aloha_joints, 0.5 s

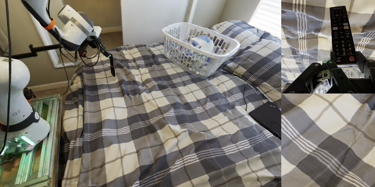R joints 76 6 -39 -140 -74 166 102, 439 350 290, 56 8 -82, -14 99 0, 41. Camera 340 -493 779, 26 66 -71, 94 -33 3
[1.327, 0.107, -0.672, -2.442, -1.291, 2.899, 1.777, 0.46]

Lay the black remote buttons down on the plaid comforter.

[1.471, 0.188, -0.642, -2.389, -1.590, 2.666, 2.293, 0.02]
